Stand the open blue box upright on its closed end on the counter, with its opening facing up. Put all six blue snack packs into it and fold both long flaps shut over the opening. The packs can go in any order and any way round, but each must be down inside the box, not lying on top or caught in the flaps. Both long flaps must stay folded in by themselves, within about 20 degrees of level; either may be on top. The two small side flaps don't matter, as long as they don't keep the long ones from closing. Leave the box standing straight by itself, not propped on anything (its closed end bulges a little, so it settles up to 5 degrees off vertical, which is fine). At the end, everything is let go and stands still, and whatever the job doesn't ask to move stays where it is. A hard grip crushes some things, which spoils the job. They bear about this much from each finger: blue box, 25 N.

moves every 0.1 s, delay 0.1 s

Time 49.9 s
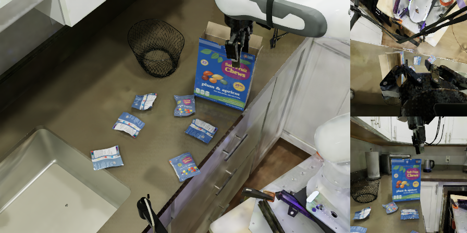C554 R542734457516598485456493410062e611657380

R454545437482511480517
R448550444480512479511
R443555452478514479508
R440557458476516478500
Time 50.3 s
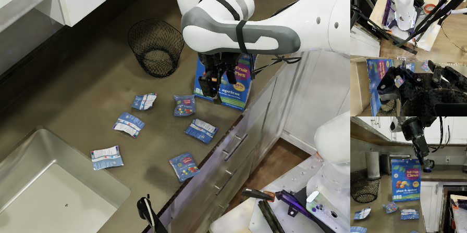C554 R532749438533591474446496416080e603655390

R439561468475517477500
R438566477475518477500
R440570485474520476500
R442572490475521475500
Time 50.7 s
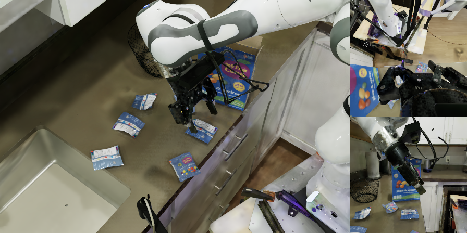C554 R519767428544576453432495427081e588660421

R452564497477520477500
R461554502480518479500
R472534505484513483500
R479518506488509487500
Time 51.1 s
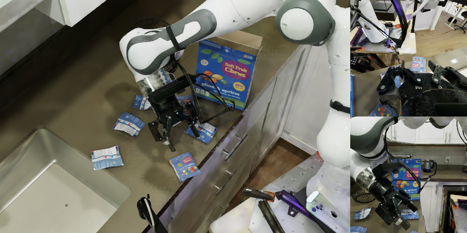C554 R508788425546556431418498443081e572680449

R484502504492505492500
R488493502494503496500
R491489501496501497500
R494488500496501498500
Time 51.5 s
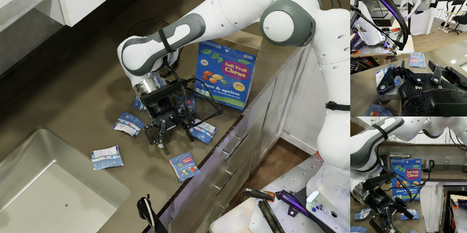C554 R504793427546548425414501448081e567690455

R495489500496501498500
R497490500496501498500
R497493500496501499500
R497496499497501499500
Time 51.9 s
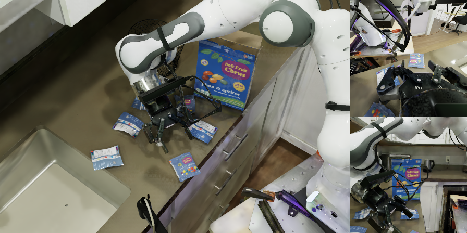C554 R504791427546547425415501448081e567690455

R497499499
R498500499
hold
hold
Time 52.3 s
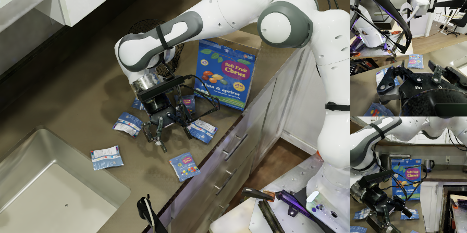C554 R503790427546545423414501449081e566692455

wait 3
R505509492
R508518484500499500500
R510526479
R510532477
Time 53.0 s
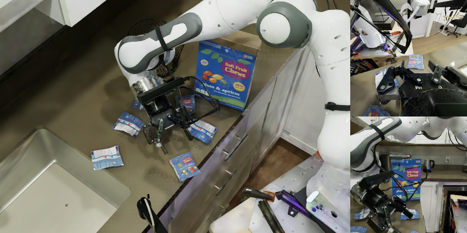C554 R504792425547544423415501448081e566692455

R508530482
R506525489
R503518495501500503500
R502514499502500504500
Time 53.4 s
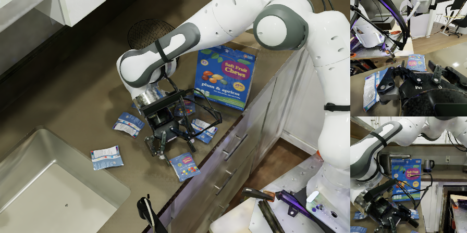C554 R506798420548542423415502448081e564694455

R501512500502500504500
R501512500502500504500
R501512499501499504500
R502512499501499504500
